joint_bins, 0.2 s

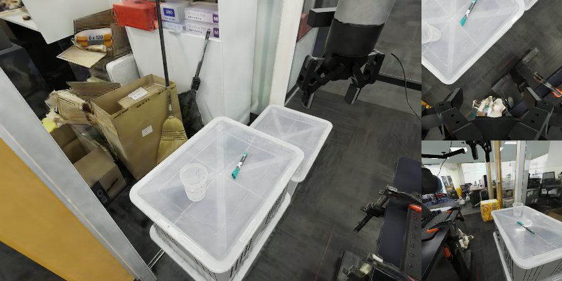R joints -207 -104 116 -102 -88 21, 406 -42 420, 1 4 -100, -73 -68 -4, 85. Camera 363 410 702, 45 -57 -69, -82 -57 -6

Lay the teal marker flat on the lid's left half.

123 159 117 116 137 145 225
